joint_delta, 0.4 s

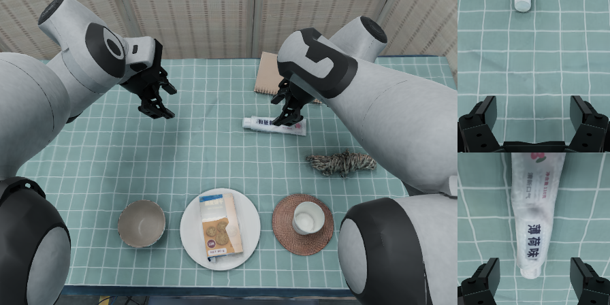R joints 5 41 2 -92 34 128 24, 676 -86 89, -4 46 -89, -100 -9 0, 58. L joints -10 27 13 -106 -41 125 69, 641 187 155, 3 -45 -89, -100 -8 1, 62. Camera 213 -20 855, 40 6 -92, 9 -100 -3

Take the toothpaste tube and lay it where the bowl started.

R494458496489487472514527 L500500500500500500500499
